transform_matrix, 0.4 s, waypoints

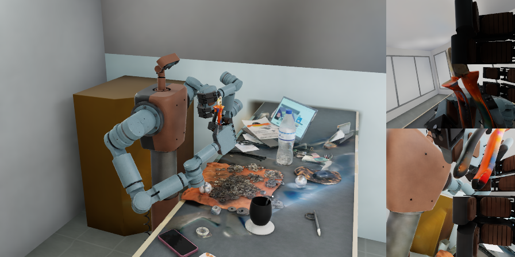R 301 -90 270, -86 52 1, -51 -85 15, 38, tips -70 -72 108, -81 -126 117, -54 -128 111, -14 -82 62, 5 -92 52. L 313 -88 332, 86 -51 2, -50 -84 22, 61, tips -73 71 110, -84 143 115, -60 154 114, -12 83 61, 8 92 54. Base. Head -6 49. Camera 763 -1672 850, -32 88 -34, 94 34 0
right matrix: -0.085 -0.509 -0.857 0.301 -0.128 -0.847 0.516 -0.090 -0.988 0.154 0.006 0.270; gripper: 0.038; thumb: -0.070 -0.072 0.108; index: -0.081 -0.126 0.117; middle: -0.054 -0.128 0.111; ring: -0.014 -0.082 0.062; little: 0.005 -0.092 0.052
left matrix: 0.093 -0.503 0.859 0.313 0.198 -0.836 -0.511 -0.088 0.976 0.218 0.022 0.332; gripper: 0.061; thumb: -0.073 0.071 0.110; index: -0.084 0.143 0.115; middle: -0.060 0.154 0.114; ring: -0.012 0.083 0.061; little: 0.008 0.092 0.054
base: 0.000 0.000 0.000
head: -0.098 0.848

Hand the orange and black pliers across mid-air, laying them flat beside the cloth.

right matrix: -0.081 -0.513 -0.855 0.301 -0.125 -0.846 0.519 -0.090 -0.989 0.149 0.005 0.270; gripper: 0.020; middle: -0.054 -0.129 0.112; little: 0.005 -0.092 0.053
left matrix: 0.095 -0.504 0.859 0.305 0.196 -0.836 -0.512 -0.086 0.976 0.217 0.019 0.334; gripper: 0.081; thumb: -0.074 0.066 0.113; index: -0.090 0.155 0.115; middle: -0.066 0.167 0.113; ring: -0.012 0.082 0.061; little: 0.008 0.092 0.053
head: -0.100 0.844
